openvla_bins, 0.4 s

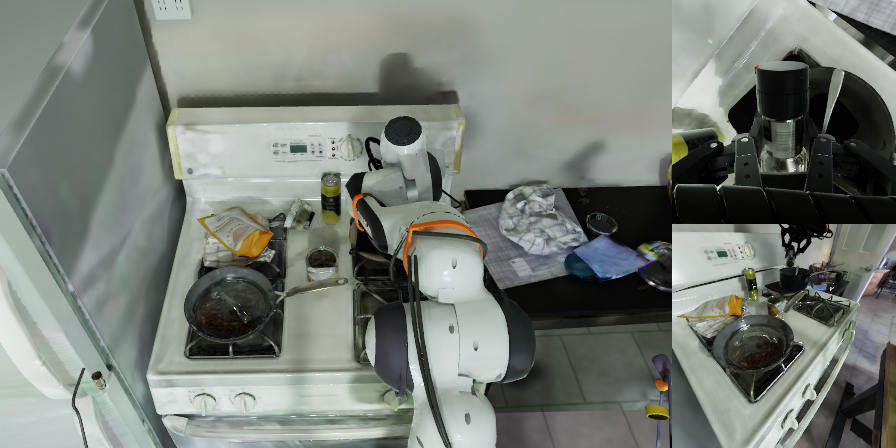R 163 -66 1338, 13 30 94, 68 66 -31, 41. Camera 1121, 0 -69 -72

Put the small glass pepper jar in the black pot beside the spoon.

127 133 133 128 128 128 1
